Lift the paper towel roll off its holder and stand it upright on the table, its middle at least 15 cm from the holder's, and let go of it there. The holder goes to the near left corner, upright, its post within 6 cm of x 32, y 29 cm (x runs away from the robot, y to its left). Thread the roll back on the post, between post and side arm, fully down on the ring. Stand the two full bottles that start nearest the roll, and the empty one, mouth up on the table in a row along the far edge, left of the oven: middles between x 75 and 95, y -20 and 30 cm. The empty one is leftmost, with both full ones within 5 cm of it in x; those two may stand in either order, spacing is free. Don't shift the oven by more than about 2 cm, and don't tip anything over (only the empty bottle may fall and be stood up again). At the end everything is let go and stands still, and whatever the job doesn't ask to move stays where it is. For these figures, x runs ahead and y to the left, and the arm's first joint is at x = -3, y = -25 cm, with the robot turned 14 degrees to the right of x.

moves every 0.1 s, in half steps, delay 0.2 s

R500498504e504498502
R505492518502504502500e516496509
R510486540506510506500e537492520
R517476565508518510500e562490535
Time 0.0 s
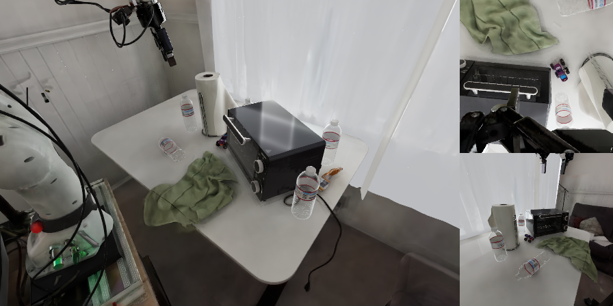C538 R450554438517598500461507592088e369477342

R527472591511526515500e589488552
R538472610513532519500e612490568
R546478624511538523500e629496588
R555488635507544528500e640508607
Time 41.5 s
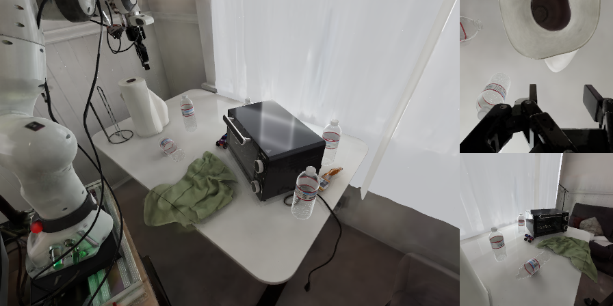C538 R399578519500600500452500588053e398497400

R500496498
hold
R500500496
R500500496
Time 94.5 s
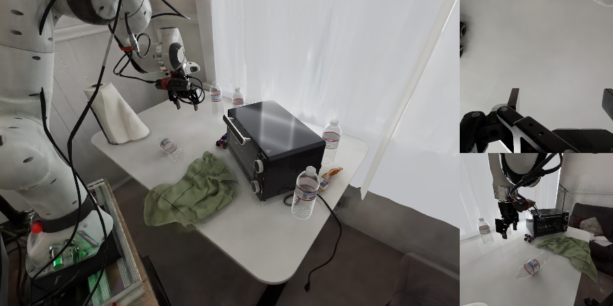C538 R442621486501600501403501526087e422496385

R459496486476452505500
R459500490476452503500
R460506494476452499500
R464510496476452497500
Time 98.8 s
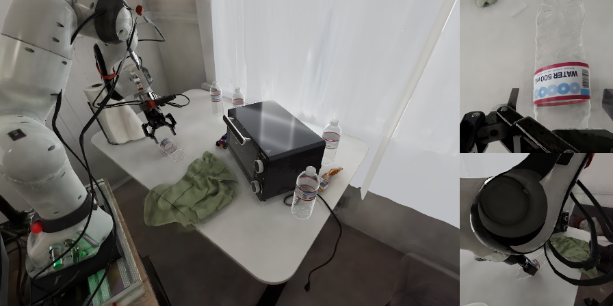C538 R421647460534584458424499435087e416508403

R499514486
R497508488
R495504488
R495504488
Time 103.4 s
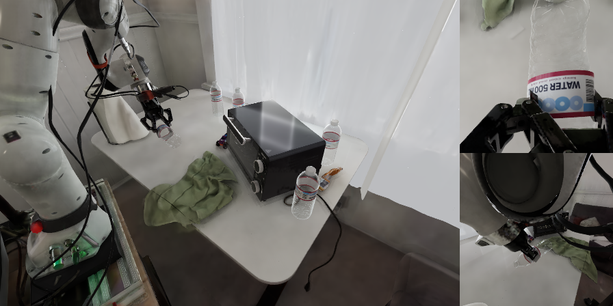C538 R421633458533585459423499437052e414498395

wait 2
R507488528504502502490
R515478553508504506490
R513478553508504506490
R515482565517510513490
R516488573523514519490
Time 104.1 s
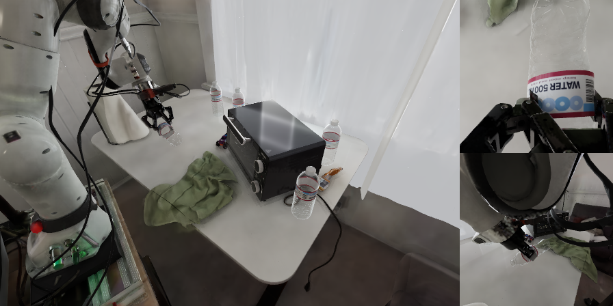C538 R422630463531587461422500438052e414499395

R518492587531518524490
R521494597537520526490
R519496601539520528490
R517498603541520526490
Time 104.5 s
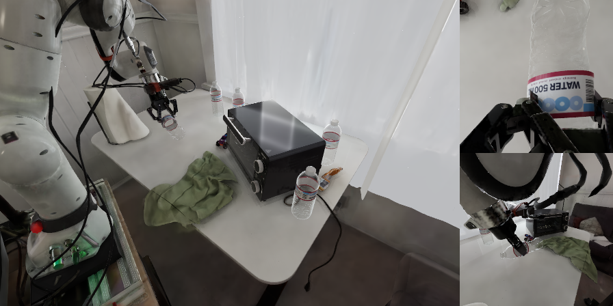C538 R425628472522592468418501443052e416499394

R513500605541520526490
R511502606543520524490
R509502608543518524490
R509500608543518522490
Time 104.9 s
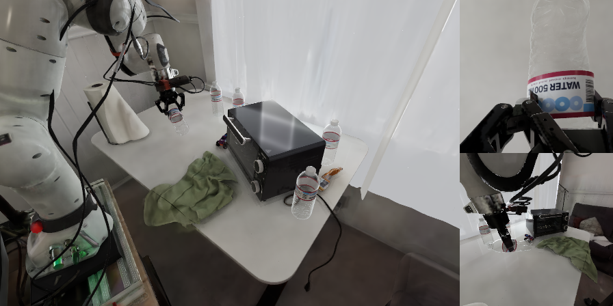C538 R429627488507599488411501454052e422502393

R509498608543520522490
R511498608545520520490
R511496608545522518490
R511496606545522518490
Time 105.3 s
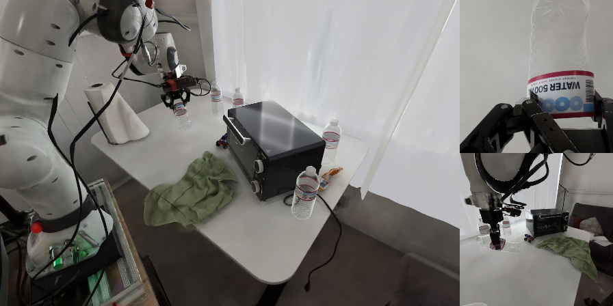C538 R432626501498600506408501462052e427505393

R511496606545524518490
R511494608547524516490
R511494608547524516490
R513494607547524514490
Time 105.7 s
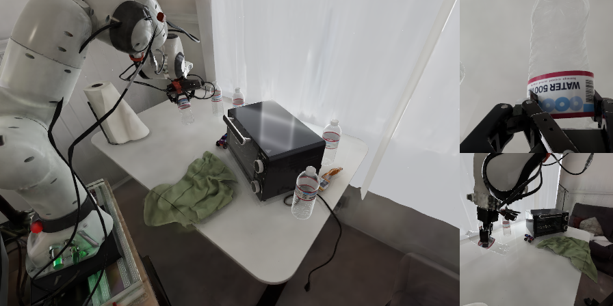C538 R435626516492596528404501471052e431510394

R517496605547524512490
R519498607546524508490
R518498609546524506490
R514498611546524504490
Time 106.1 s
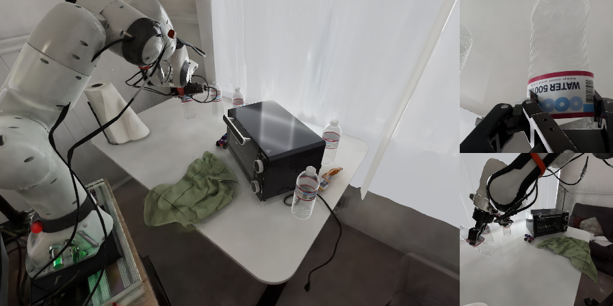C538 R438624532491585553401499484052e434519398

R514496611548522502490
R514496611548522502490
R516498613546520500490
R518498609542518500490
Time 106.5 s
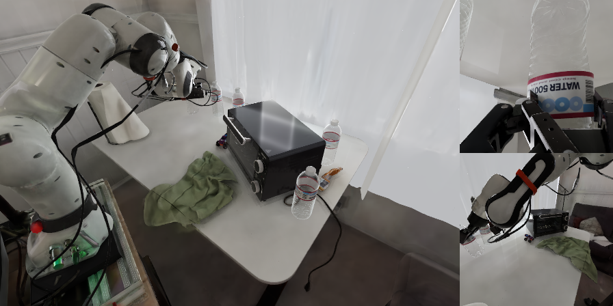C538 R441624547496571571400500495052e433529406

R517498603538516500490
R512498585530514498490
R512500572522510499490
R509502562514506499490
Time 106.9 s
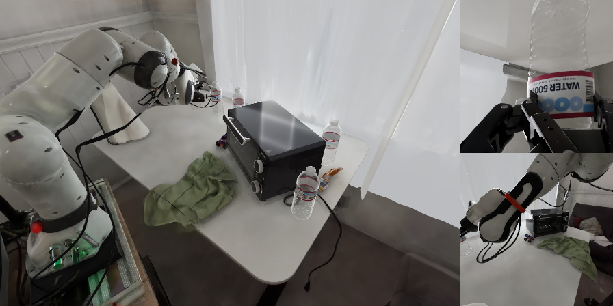C538 R444624560502558582400500503052e428541413

R509500552510504499490
R506508538506502500490
R501516526
R497520516
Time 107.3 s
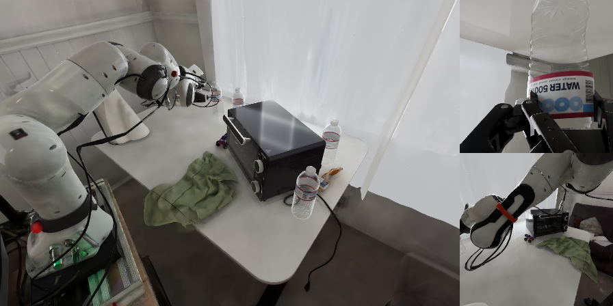C538 R446625567505554584400499506052e426549416

R493522512
R490522508
R490520508
R488518507
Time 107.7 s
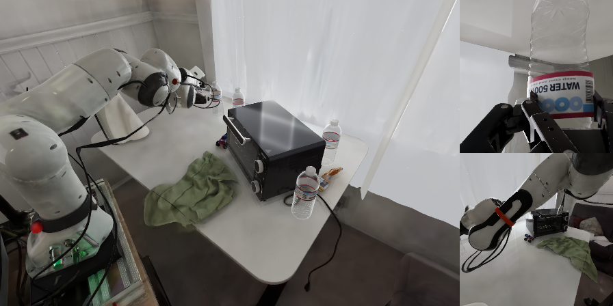C538 R446628568505553584400498507052e425554417

R488510507
R488506507
R488502507
R488500505
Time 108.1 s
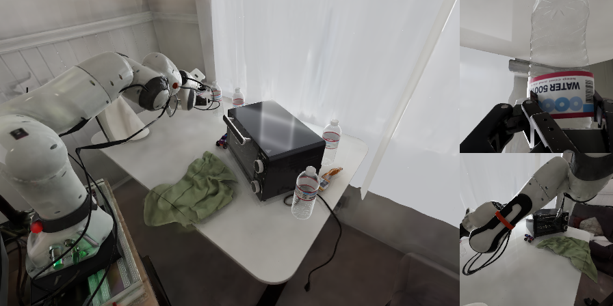C538 R446630568505553584400498507052e425556417

R488500505
R488500505
R490502503
R492502502
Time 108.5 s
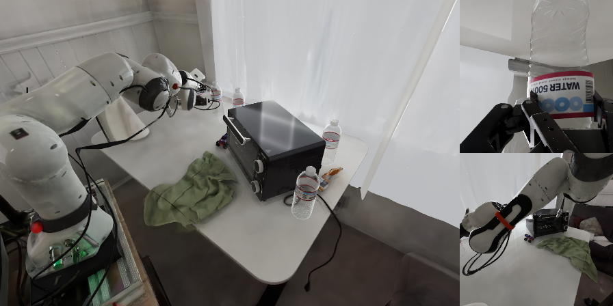C538 R446630569505553585400499506052e425557417

hold
hold
hold
hold
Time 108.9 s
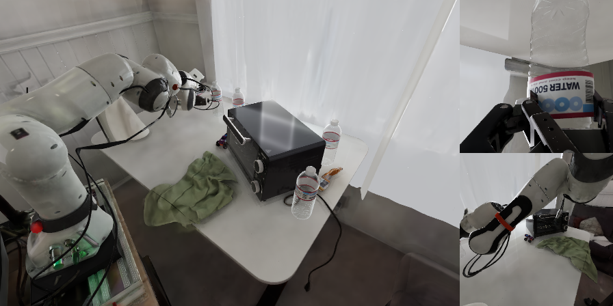C538 R445630569504553585400500505052e424557417

hold
R502500498500500500536
R502500498500500500536
R502500498500500500536
R502500498500500502528
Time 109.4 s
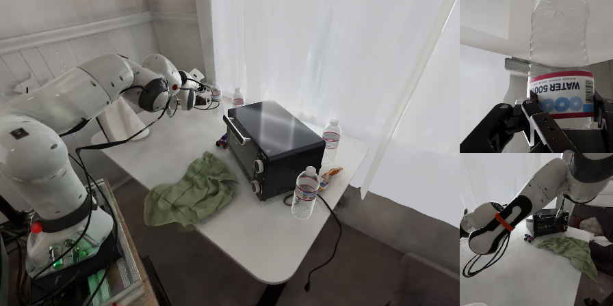C538 R445630569504553585400500505059e424557417

R502500498500500502519
R502500498500500502509
hold
hold
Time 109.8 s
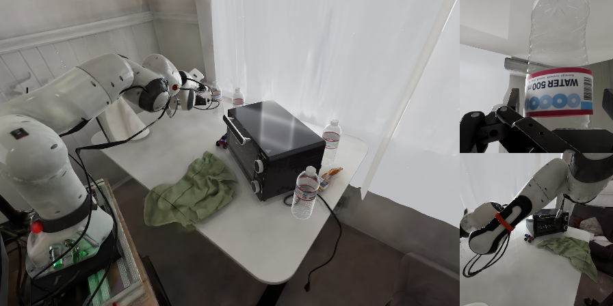C538 R445630569504553585400500505087e425557417

hold
hold
hold
hold
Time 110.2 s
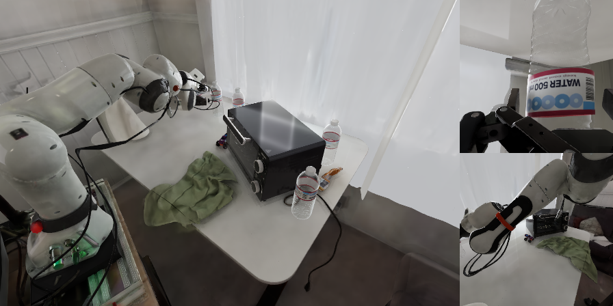C538 R445630569504553585400500505088e425557417

hold
R497488486
R499474472
R498454454
R497438436
R498428422
R497426410
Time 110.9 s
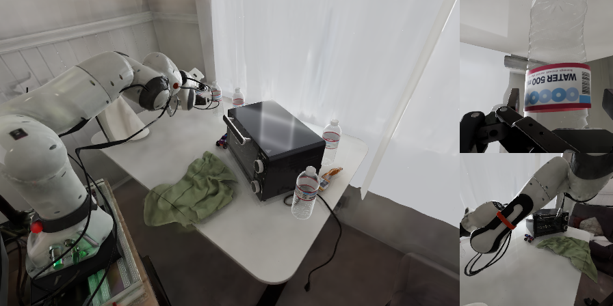C538 R445626567504551586400499505088e426552416

R499426402
R499426398
R499436406494504500500
R498446416496504500500
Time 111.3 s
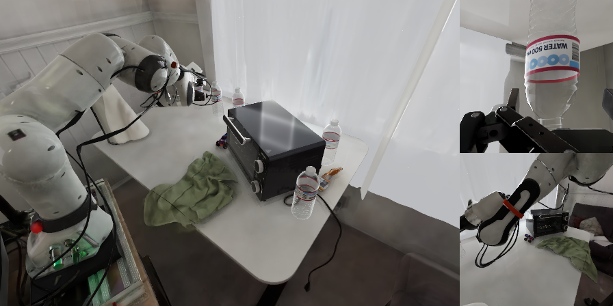C538 R444616559503551586400500504088e428539413

R499464434
R500478452
R502486464
R505488474
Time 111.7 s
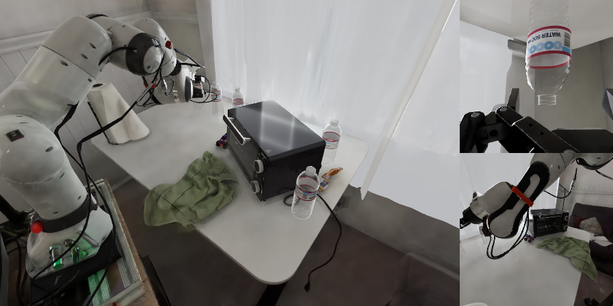C538 R444611553503552585400500504088e428529409

R507486480
R507484482
R505486486
R501490490
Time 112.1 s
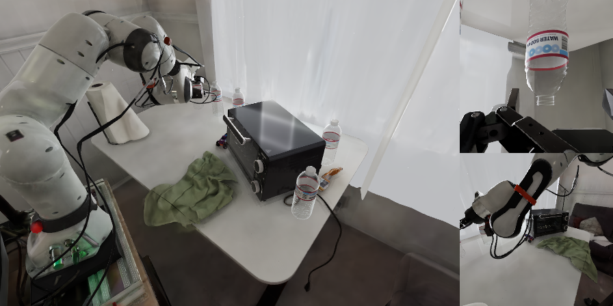C538 R444611550504552585400499504088e428526408

R498494496
R496498500
R496502504
R496504504
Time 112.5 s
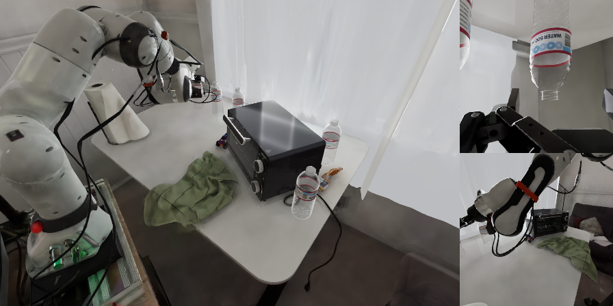C538 R444609548505553585400500506088e427524408

R500504504
R500502504
R502502504
R502502504
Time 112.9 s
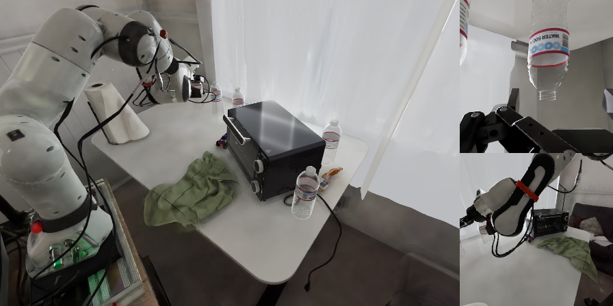C538 R444610548505553585400500506088e426523408

R502502504
R502502504
R500502504
R500502504
R502502504
R500502504
R502500504
R502500504
R502498504
R500498504
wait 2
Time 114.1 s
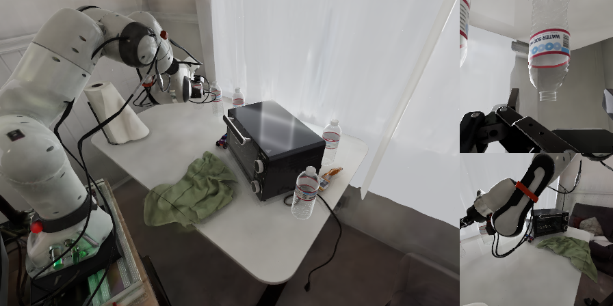C538 R444610549505552585400500506088e426524408

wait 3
R494454494
R489410487
R487368477
R486344463
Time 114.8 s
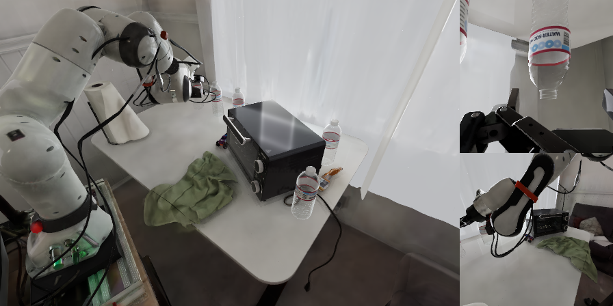C538 R444606550505551586400499506088e426521407

R485342447490498499500
R483348435486498499500
R485378433486500497500
R487408435486500497500
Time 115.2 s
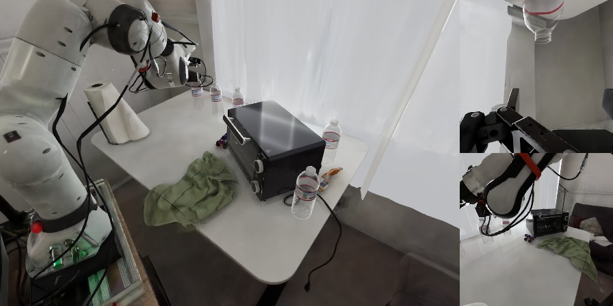C538 R442581551504547588400498505088e425511400

R487456445486500497500
R490490454488500499500
R494510462488500499500
R496516466490500499500
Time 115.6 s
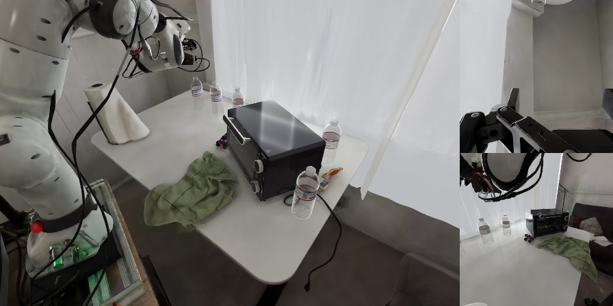C538 R441568547504549587400499505088e424503392

R496512470490500499500
R499508472492500498500
R499504476492502498500
R501500482
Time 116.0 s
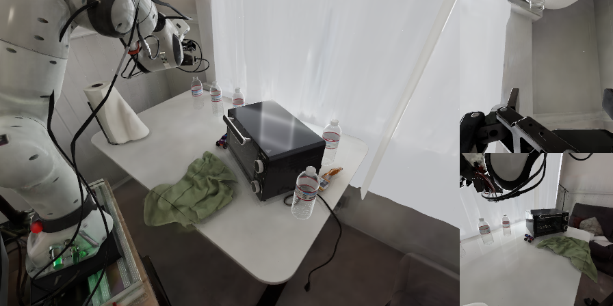C538 R440569545504550586400499505088e424502391

R499498488
R500498494
hold
R502502502
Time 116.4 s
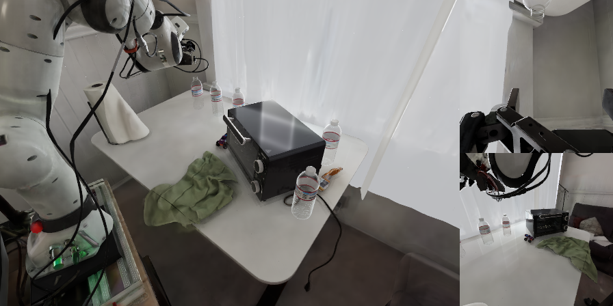C538 R440569542504553585400500505088e423499389

R504502504
R502502506
R500500506
R498500508
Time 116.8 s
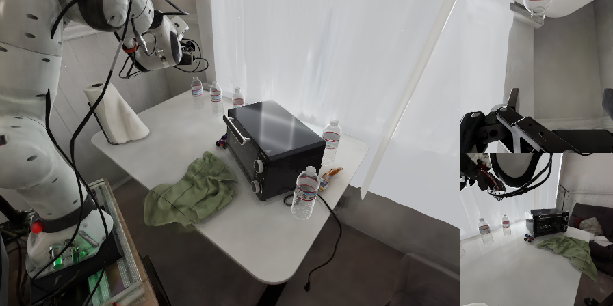C538 R440570542505554584400500506088e423499389

R498498508
R498498508
R498498508
R500498508
R500498506
R502498506
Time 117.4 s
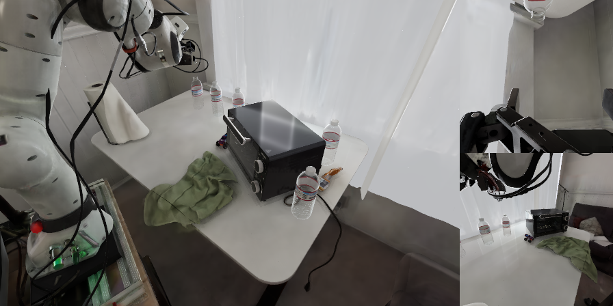C538 R440570542505554584400500506088e423499389

R502498506
R502500504
R500500504
R500502504
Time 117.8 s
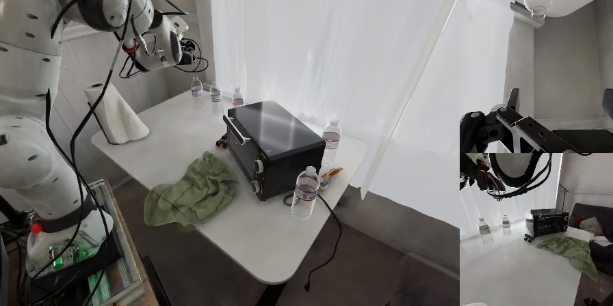C538 R440569542505553584400500506088e423499389

hold
hold
hold
hold
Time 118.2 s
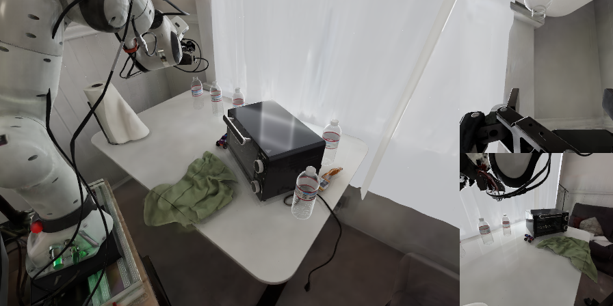C538 R440570542505553585400500506088e423499389

hold
hold
hold
hold
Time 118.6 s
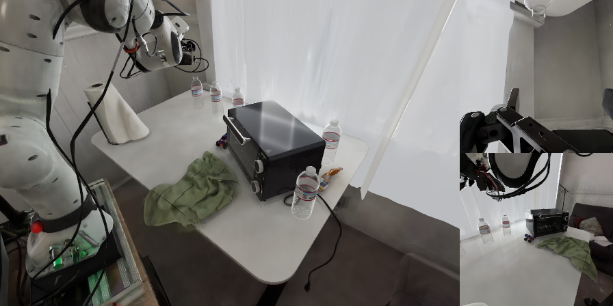C538 R440570543505553585400500506088e423500389

hold
hold
hold
hold
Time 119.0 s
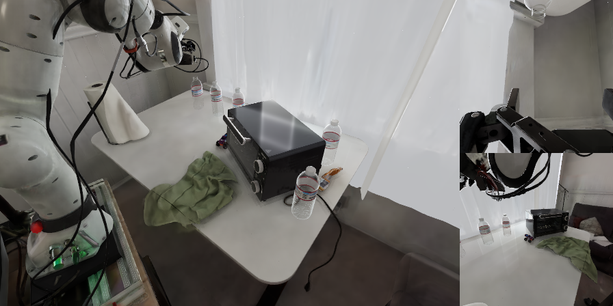C538 R440569543505553585400499506088e423500389

hold
hold
hold
hold
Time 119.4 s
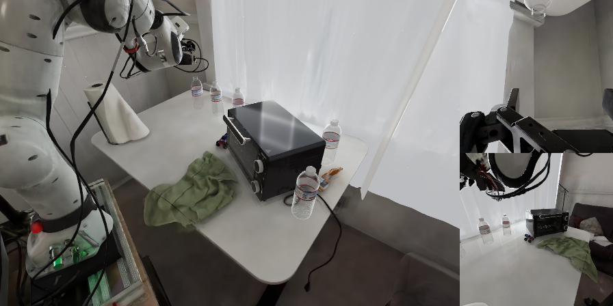C538 R440569543505553585400499506088e423500389

done
